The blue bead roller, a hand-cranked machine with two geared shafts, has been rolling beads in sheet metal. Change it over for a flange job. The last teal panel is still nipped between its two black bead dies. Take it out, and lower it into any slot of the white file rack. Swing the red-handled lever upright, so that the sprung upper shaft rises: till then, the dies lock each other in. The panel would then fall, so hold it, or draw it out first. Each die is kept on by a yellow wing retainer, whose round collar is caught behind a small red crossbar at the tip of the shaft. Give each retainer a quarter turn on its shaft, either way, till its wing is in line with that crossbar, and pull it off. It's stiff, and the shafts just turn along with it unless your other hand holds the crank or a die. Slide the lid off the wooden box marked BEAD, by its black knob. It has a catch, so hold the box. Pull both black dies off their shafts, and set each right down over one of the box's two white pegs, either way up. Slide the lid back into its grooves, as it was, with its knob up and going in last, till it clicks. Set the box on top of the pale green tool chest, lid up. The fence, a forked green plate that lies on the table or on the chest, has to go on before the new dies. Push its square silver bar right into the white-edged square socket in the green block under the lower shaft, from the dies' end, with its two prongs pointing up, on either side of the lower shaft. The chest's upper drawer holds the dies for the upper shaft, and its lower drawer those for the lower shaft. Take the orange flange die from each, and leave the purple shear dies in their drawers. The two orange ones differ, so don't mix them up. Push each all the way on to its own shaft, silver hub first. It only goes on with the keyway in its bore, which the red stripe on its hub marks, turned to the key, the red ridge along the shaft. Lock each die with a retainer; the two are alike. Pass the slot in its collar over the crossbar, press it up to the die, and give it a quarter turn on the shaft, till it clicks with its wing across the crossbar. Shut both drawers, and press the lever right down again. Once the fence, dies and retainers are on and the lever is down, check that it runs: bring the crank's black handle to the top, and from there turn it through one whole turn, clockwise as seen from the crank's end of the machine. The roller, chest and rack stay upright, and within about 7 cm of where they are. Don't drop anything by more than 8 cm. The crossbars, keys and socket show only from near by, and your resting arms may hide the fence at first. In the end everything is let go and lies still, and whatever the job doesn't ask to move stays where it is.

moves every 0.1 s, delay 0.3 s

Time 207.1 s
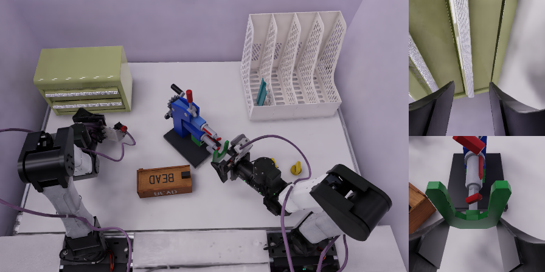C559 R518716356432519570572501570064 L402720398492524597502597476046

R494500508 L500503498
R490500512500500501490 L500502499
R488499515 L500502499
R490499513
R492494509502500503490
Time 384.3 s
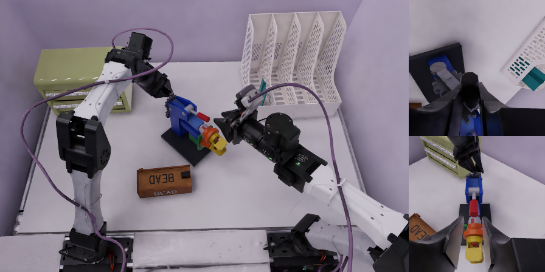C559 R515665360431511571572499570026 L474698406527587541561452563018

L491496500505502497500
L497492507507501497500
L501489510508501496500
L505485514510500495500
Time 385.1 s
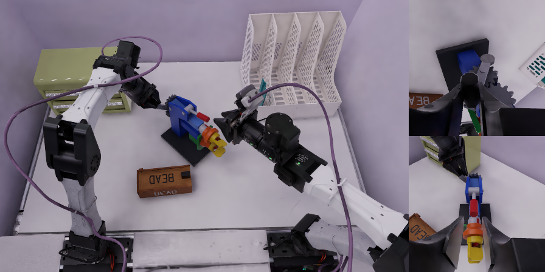C559 R515665360431511571572499570026 L465702397523591534564459566018

L506483515510500495500
L511482517511500495500
L516481519511500495500
L519481521511500495500
L523479524511500495500
L523479525511500495500
L522481524510500495500
L517486519508500496500
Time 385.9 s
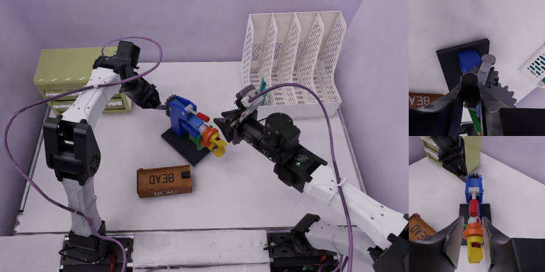C559 R515665360431511571572499570026 L466701398523591534563459565018

L514489516507501497500
L513489515507501497500
L513489514506501497500
L513490514506501497500
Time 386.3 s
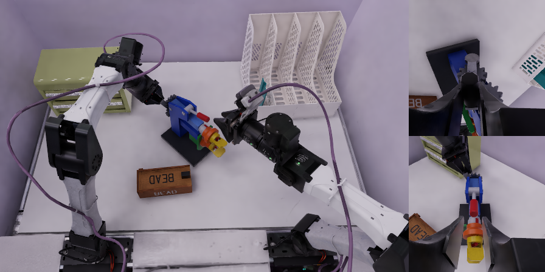C559 R515665360431511571572499570026 L468699400525589538562456564018

L511491513506501497500
L508493509505501498500
L504494505504501498500
L502495503503501499500
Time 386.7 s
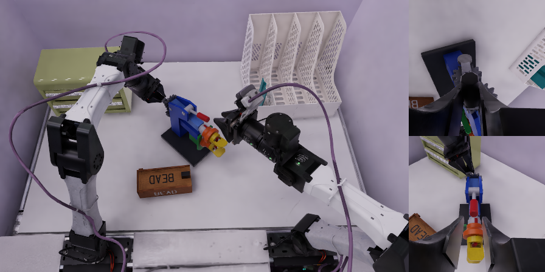C559 R515665360431511571572499570026 L470698402525588539562454564018

L501496502
L501496502
L501496502
L499496499502501499507
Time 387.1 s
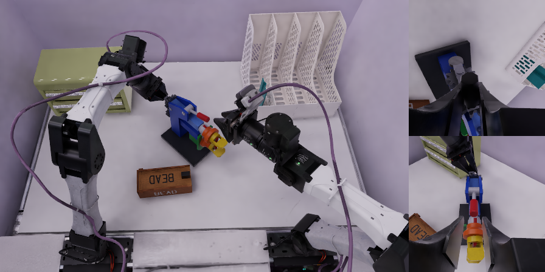C559 R515665360431511571572499570026 L471698403526587541561452563018

L496497497
L495497496501501499515
L493498494500500500514
L492499490498499500529
L497503480493500500519
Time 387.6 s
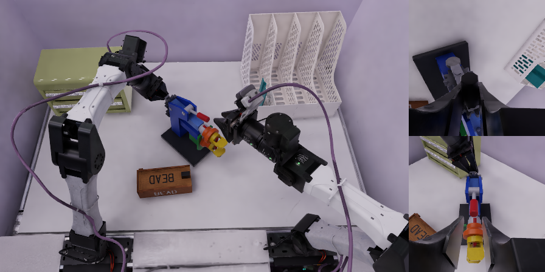C559 R515665360431511571572499570026 L472697405527586543562450561019

L501505475491500499513
L502507473489500499500
L502507472489500499500
L502506473489500499500
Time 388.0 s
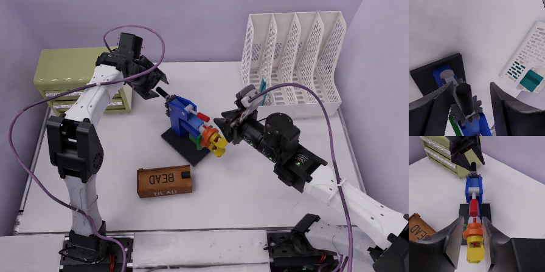C559 R515665360431511571572499570026 L469695410526582550562446557049

L502507476490500499500
L501505480491500499500
L500504484492500499500
L497493484494500499500
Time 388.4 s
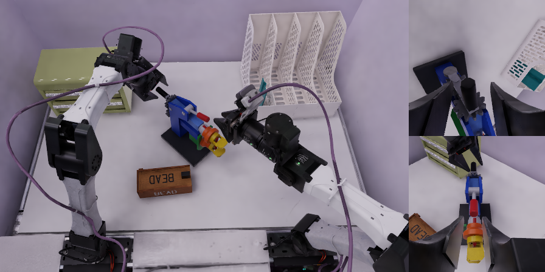C559 R515665360431511571572499570026 L469695407526583549562447558049

L495482483496500499500
L494472479499502499507
L493464477502505499507
L496470474508514500523
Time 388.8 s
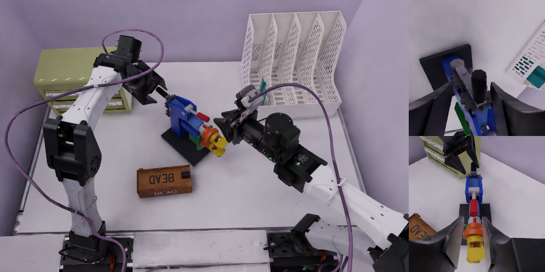C559 R515665360431511571572499570026 L468696403525586544562451561049

L498482470512524502519
L501498466516533504526
L505507468519540504514
L508510474524543505510
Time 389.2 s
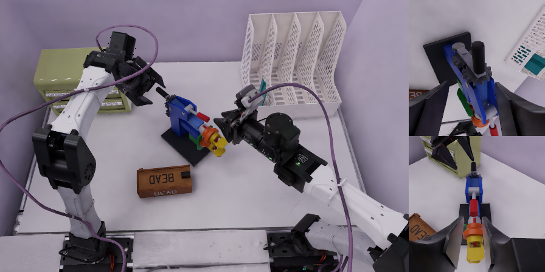C559 R515665360431511571572499570026 L467686396528584546565448556067

L509509477528544505500
L510508479532544505500
L511506480534544505500
L512506481536544506500
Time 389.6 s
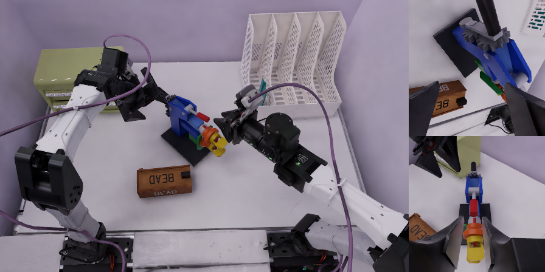C559 R515665360431511571572499570026 L467689382540580545580446524086

L512507481536544506500
L513508480536544506500
L513509479536544506500
L514509477536544506500
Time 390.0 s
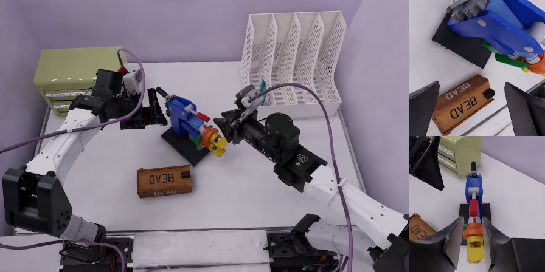C559 R515665360431511571572499570026 L469693372554570547584450478086

L514510474536545506500
L515513468536545505500
L516516461535545505500
L517520454534543504500
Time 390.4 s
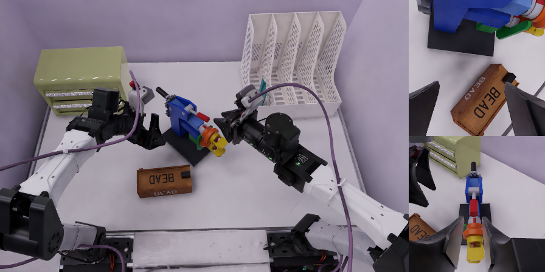C559 R515665360431511571572499570026 L470697362567561543570468436086

L517521451533542504500
L515523460525535502500
L512525471516529502500
L510525485505519502500
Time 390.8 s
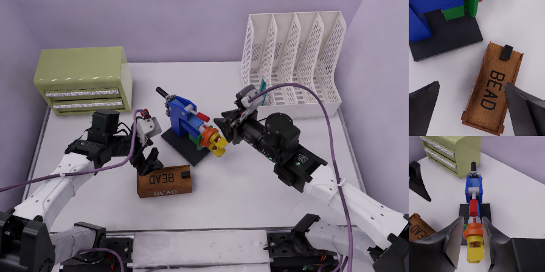C559 R515665360431511571572499570026 L472703349578554532541495409086

L508526492497513502500
L507521495495508501500
L506516496495506499500
L505509496497505498500
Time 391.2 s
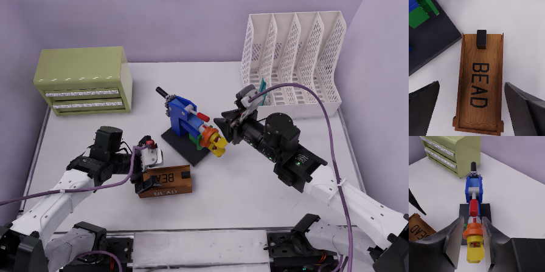C559 R515665360431511571572499570026 L474710340582553522518512402086

L506506497497505498500
L505505497497504498500
L505505496496504498500
L505504496496504498500
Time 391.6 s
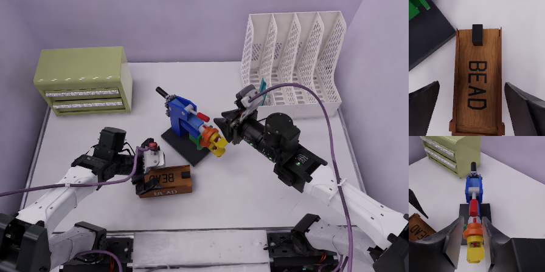C559 R515665360431511571572499570026 L474713339582555519516510402086

L505505496496504498500
L505504497497504498500
L503501499499502499500
L502498500
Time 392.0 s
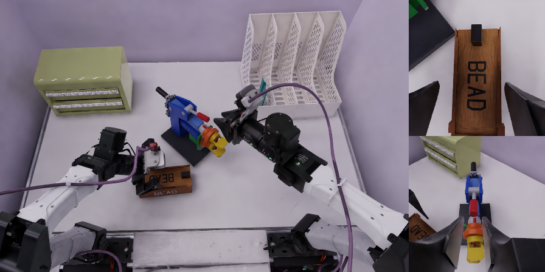C559 R515665360431511571572499570026 L475714339582555517514509401086

L501497501
L501497501
L501498501
L501498501
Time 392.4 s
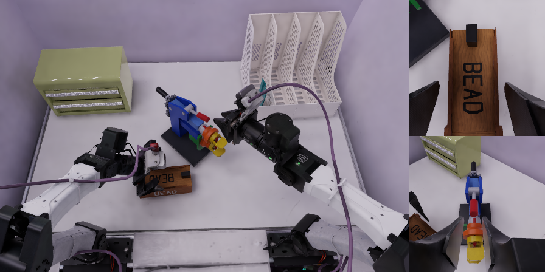C559 R515665360431511571572499570026 L475715338583554514512506401086

L500498502
L500498501
L500498501
L500498501
L499499501
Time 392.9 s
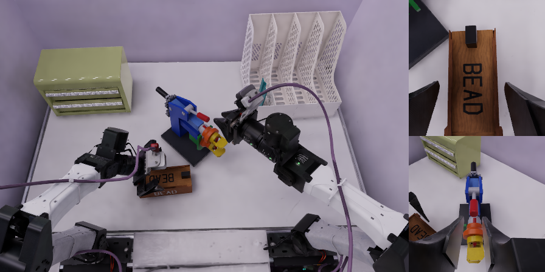C559 R515665360431511571572499570026 L476715338583554513512506401086

L499499502
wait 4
L497502502499499500500
L494504503498498501500
L494504502498498501500
L495504502
L497504500
L498504499
L498504499
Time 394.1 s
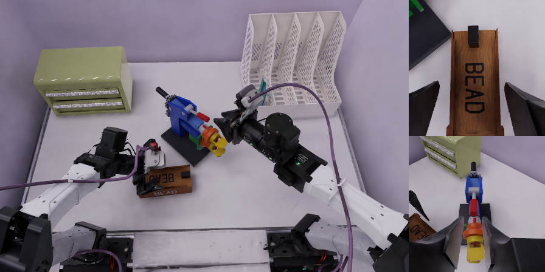C559 R515665360431511571572499570026 L475715339583554515513507401086

L497505499
L498504499
L498504499
L499502499
hold
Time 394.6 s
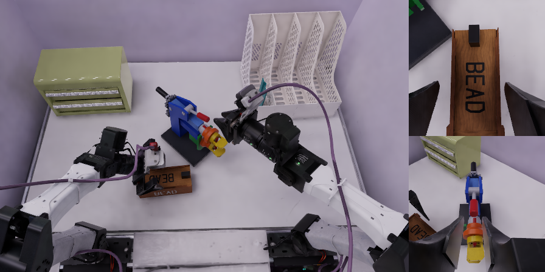C559 R515665360431511571572499570026 L475715339583554515513506401086

hold
hold
L500506499497500501500
L499512498494500501500
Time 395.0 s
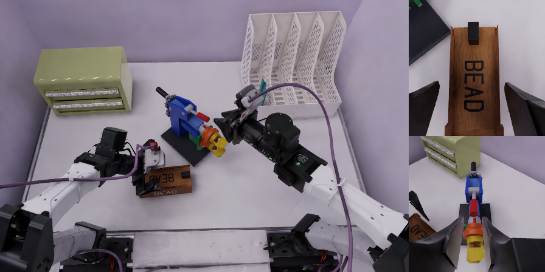C559 R515665360431511571572499570026 L474716339582555514513505401086

L499519498493500502500
L499522497493500502500
L500521498497500501500
L501520499501500500500
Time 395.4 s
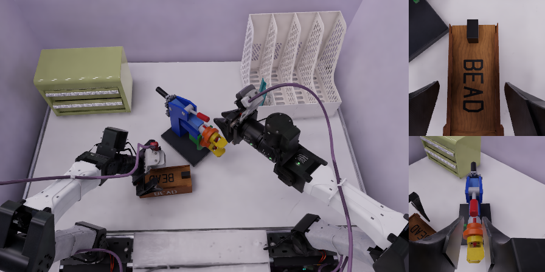C559 R515665360431511571572499570026 L474718339582556512513502401086

L501517499
L500515498
L500510498
L500508497
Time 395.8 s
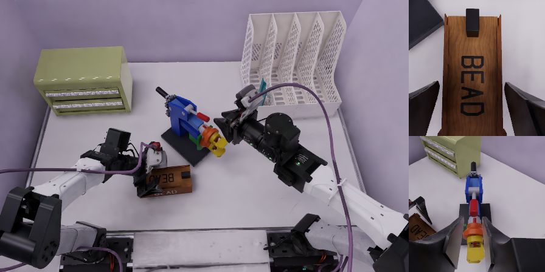C559 R515665360431511571572499570026 L474723339581558510514498401086

L500507496
L499508494
L499508494
L499507494
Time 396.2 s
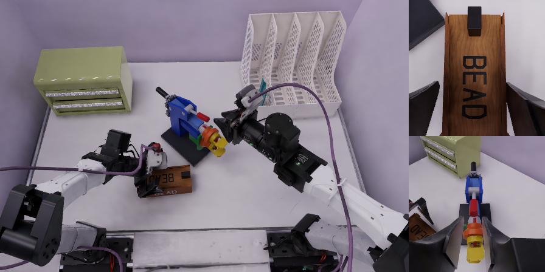C559 R515665360431511571572499570026 L474724340581557511514500401086

L500504497
hold
hold
hold
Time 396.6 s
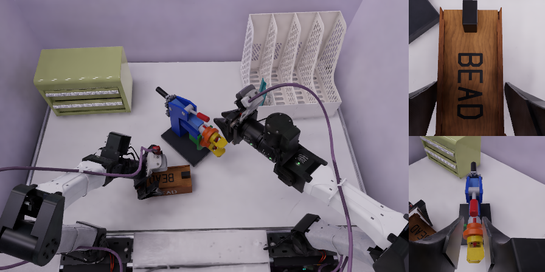C559 R515665360431511571572499570026 L474726338581557510514499401086

hold
L499500500499500500460
L500500500500500500460
L500500499500500500466
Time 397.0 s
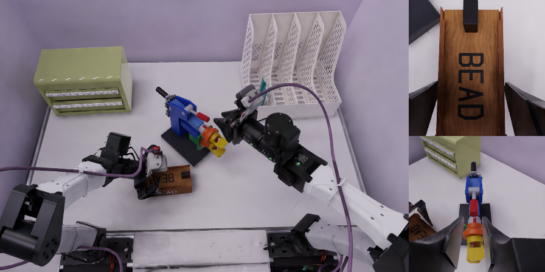C559 R515665360431511571572499570026 L474726338581557511514500401086

L501500499500501500468
L500500500500500500468
L500500500500500500468
hold
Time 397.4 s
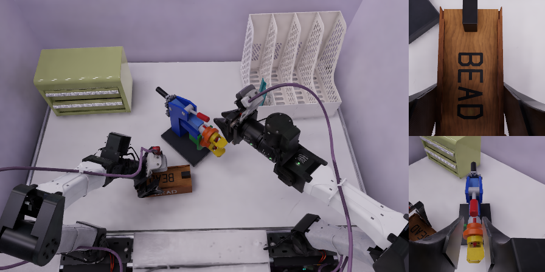C559 R515665360431511571572499570026 L474726338581557511514499401075

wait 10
L499490499
L498481499
L494469498
L491457499500499499490
L485445503502499498490
L480437507505498496490
L474432508506495496490
